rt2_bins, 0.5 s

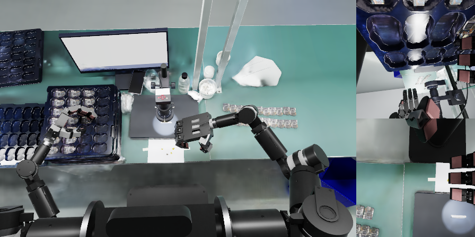R 373 -166 222, -79 30 -54, 62 45 -65, 74, tips -31 89 163, -12 167 191, -17 191 168, -15 210 139. L 472 365 254, 25 -87 42, -61 19 77, 86, tips -26 -96 161, 0 -184 190, -5 -210 167, -4 -226 135. Camera 60 -48 1466, 34 -2 -94, -4 -100 1

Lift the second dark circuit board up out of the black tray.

0 128 128 128 128 128 128 93 128 128 128 128 128 128 128 128 128 128 128 128 128 132 128 128 128 128 75 128 128 128 128 128 128 128 128 128 128 128 128
